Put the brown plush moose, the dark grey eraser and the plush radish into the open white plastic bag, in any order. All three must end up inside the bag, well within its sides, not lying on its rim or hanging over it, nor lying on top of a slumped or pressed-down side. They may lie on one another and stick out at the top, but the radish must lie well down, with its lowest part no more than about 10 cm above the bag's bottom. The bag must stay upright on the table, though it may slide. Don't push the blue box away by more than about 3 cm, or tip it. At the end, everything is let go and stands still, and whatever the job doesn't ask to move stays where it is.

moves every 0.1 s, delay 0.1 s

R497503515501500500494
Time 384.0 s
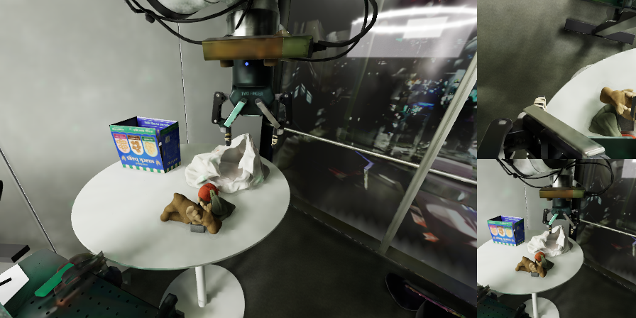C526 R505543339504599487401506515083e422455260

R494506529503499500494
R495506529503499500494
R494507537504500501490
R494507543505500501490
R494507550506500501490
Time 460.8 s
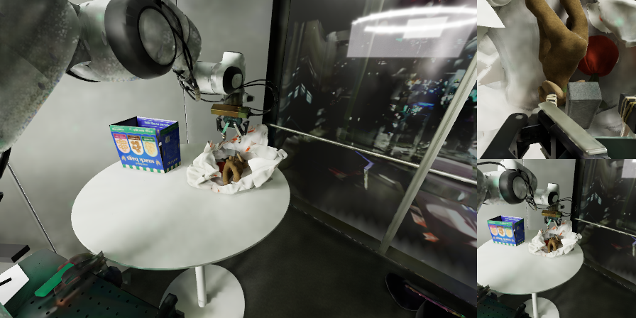C526 R492578453500599512403497524064e444494335

R485447433502497496514
R483450435505496495514
R483459442506496495518
R483468448506496495509
R487482460504497496506
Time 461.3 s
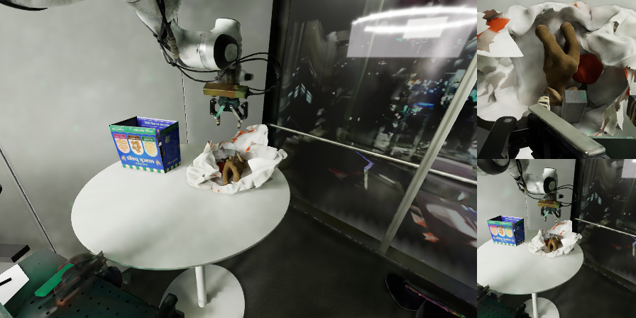C526 R488559437501599517402497521084e439474320

R492493471503497496500
R497500481502498496500
R499503487501499496500
R500503491501499496500
R501501492501499496500
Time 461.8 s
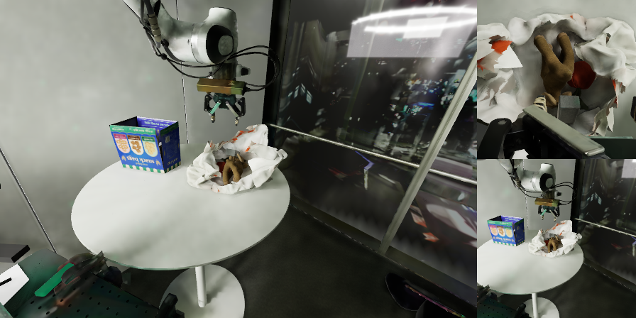C526 R486557432501598519402497519084e437468312

R500499492
R500499493
R500499495
R500500498
hold
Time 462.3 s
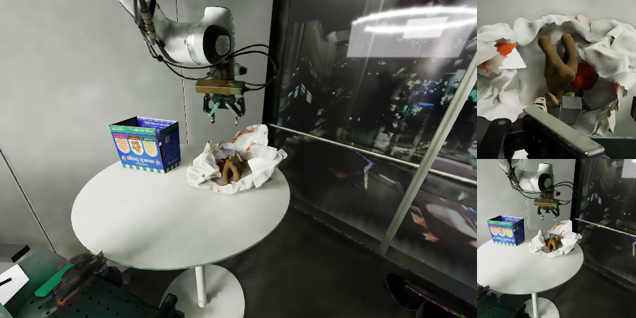C526 R486557429504598519402500518084e436466310

R500502501
R500501502
R501501502
R501501502
R501501502
R501501502
R501501502
R501501502
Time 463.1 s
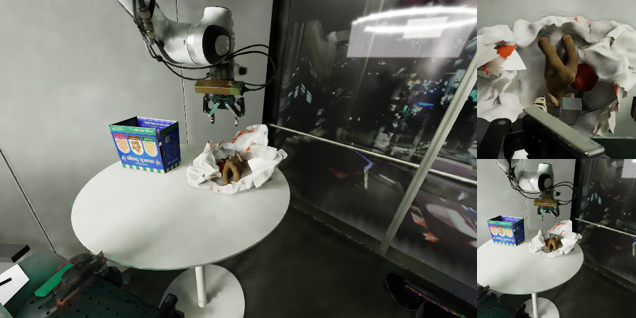C526 R486557429504598519402500518084e435466309

R501501502
R501501502
R501501502
R501500502
R501500502
R501500502
R501499502
R501499502
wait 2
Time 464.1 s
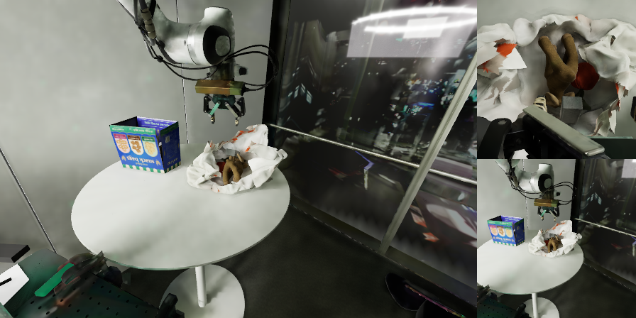C526 R486557430504598520402500518084e436466310

done
